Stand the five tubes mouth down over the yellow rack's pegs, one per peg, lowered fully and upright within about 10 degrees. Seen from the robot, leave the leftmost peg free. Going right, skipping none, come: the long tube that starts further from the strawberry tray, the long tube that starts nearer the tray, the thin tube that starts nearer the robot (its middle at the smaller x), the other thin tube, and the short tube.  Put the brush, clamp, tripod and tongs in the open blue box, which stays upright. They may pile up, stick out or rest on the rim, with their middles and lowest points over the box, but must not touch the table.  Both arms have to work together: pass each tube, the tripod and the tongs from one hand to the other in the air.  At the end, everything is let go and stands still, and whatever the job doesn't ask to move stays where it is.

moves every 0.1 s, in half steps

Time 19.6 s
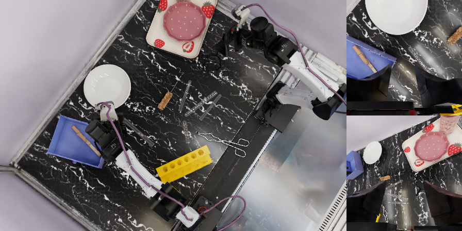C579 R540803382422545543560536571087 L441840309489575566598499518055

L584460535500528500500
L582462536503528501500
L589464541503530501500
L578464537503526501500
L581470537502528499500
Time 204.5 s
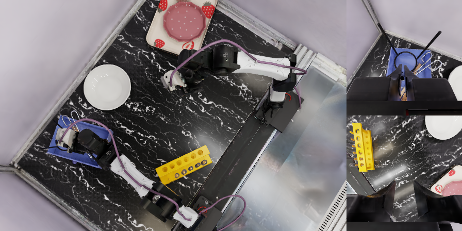C579 R506803331444577470455501589041 L394830288408536515517501599005

L487536499
L492550498
L497562495
L501574494
L505588494
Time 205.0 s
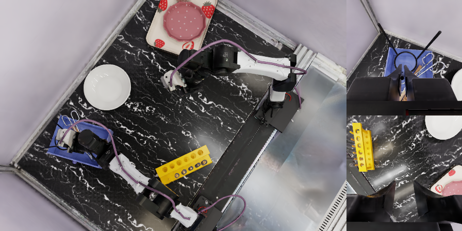C579 R506803331444577470455501589041 L392836288407534515516500599005

L507594493
L507592493
L507578493
L505562494
L507548493
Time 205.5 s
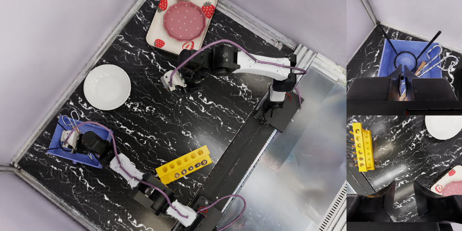C579 R506803331444577470455501589041 L392848288408536515516501599005

L507538493
L509534492499504498522
L509530492498504497522
L512532489497504495519
L515542487493504490500
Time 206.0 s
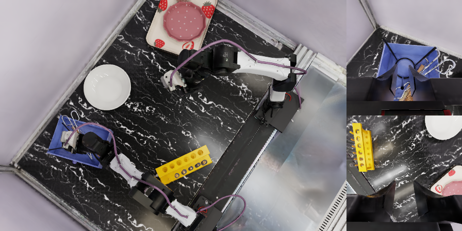C579 R505803331444577470455501589041 L391847289406531516516498599025

L517548486492504488500
L519550485491504487500
L517544486492502488500
L525526490494502492500
L530508494496502493500
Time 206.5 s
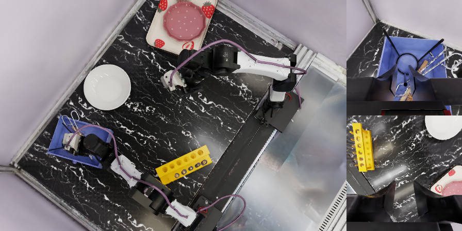C579 R505803331444577470455501589041 L392852287407534515516500599025

L555492492
L566466491
L564446495
L560416503506500508500
L554408502506498508500
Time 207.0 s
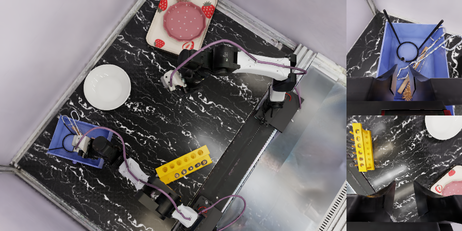C579 R505803331444577470455501589041 L402853284409539517519502598025

L556422493503496505500
L557434491
L540456492
L527474494
L515486494
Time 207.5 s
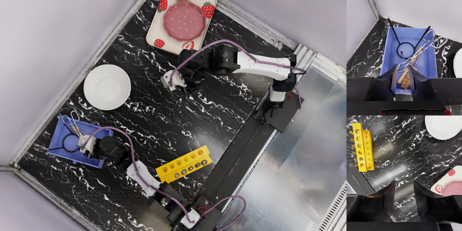C579 R505803331444577470455501589041 L409843284408536517519501598025

L513490494
L512488497
L511486498
L509484499
L506484501
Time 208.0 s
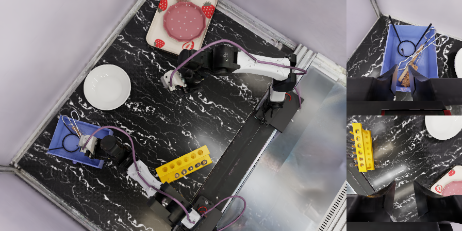C579 R505803331444577470455501589041 L411843284408537516518502598025

L502488499
hold
hold
hold
hold
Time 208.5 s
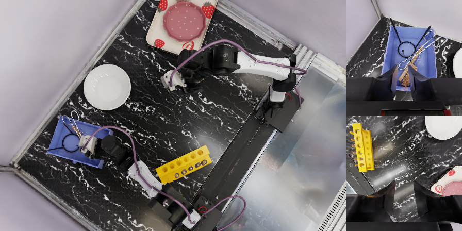C579 R505803331444577470455501589041 L411842283408536515517501599025

hold
hold
hold
hold
hold
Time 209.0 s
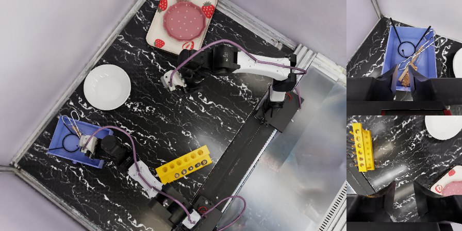C579 R505803331444577470455501589041 L411842283408536515517501599025

hold
hold
hold
hold
hold
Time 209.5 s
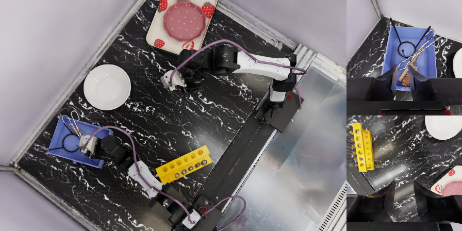C579 R505803331444577470455501589041 L411842283408536515517501599025

done
